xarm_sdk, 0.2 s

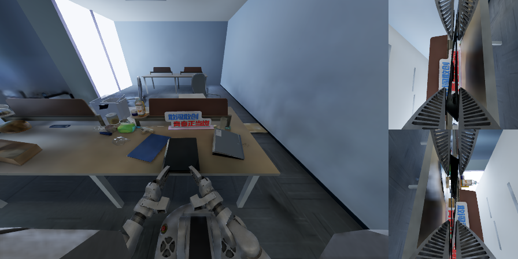R 312 43 70, 86 52 0, 0 0 100, 11. L 300 183 76, 96 -28 -1, -1 0 -100, 25. Base. Camera -113 23 636, 84 0 -55, 0 -100 0
right.set_servo_cartesian([312.4, 43.5, 70.1, 89.9, 0.0, 121.1])
right.set_gripper_position(75)
left.set_servo_cartesian([300.2, 182.9, 75.9, -90.4, -0.2, -106.4])
left.set_gripper_position(177)
base.move(0.0, 0.0, 0.0)

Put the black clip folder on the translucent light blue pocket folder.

right.set_servo_cartesian([317.0, 43.9, 106.4, 89.9, 0.0, 121.2])
right.set_gripper_position(0)
left.set_servo_cartesian([304.5, 183.2, 112.1, -90.4, -0.1, -106.4])
left.set_gripper_position(0)
